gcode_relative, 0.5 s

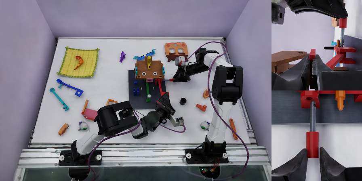R 415 -189 48, -1 86 -52, 100 2 0, 15. L 280 -124 102, 75 -66 1, -1 -3 -100, 6. Camera -164 54 954, 49 -2 -87, -2 -100 1

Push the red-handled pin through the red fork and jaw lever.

T1 G91 G1 X-1.4 Y-6.6 Z-0.4 A0.0 B0.0 C0.0 S0.0
T2 G91 G1 X0.0 Y0.0 Z0.0 A0.0 B0.0 C0.0 S0.0
